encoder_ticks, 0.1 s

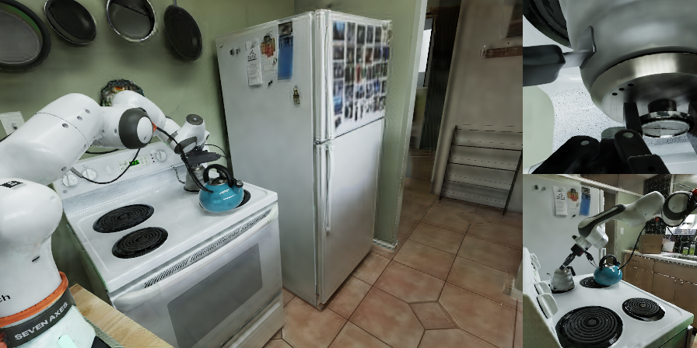R joints 18 61 8 -59 36 152 -64, 818 387 436, 38 55 -75, -82 57 0, 33. Camera -76 -599 837, 78 51 -36, 52 -85 -8
2249,2741,2143,1373,2463,3772,1317,33

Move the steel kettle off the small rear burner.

2249,2628,2155,1222,2487,3821,1312,0
